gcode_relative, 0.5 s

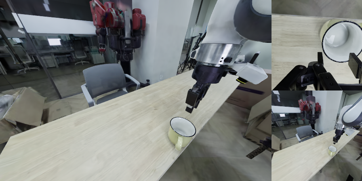R 439 11 163, 0 8 -100, -1 100 8, 45. Camera 368 340 393, 68 -53 -50, -62 -79 -1

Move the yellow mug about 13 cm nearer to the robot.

M2
